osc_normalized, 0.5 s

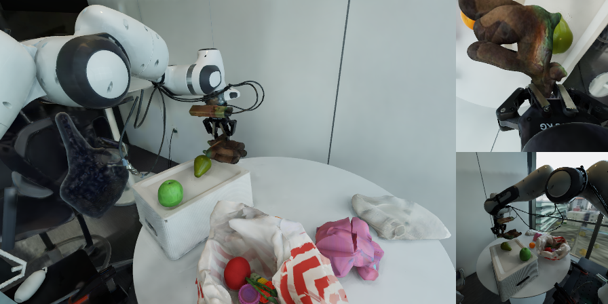R 753 256 245, 9 3 -100, -35 94 0, 47. Camera 196 -383 596, 61 67 -43, 71 -70 -8

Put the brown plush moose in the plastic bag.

[-0.187, -0.140, 0.114, 0.031, 0.048, 0.126, 0.80]
